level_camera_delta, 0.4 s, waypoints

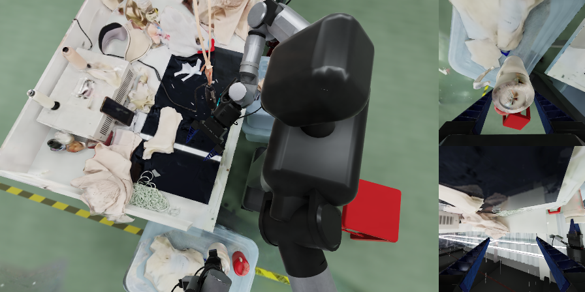R -93 832 193, -62 50 -60, 70 0 -72, 102. L -10 890 -252, -1 100 0, -17 0 99, 84. Camera 962, 0 97 25, 100 0 0

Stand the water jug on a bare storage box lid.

R500500500500500500501 L502502500500501500461
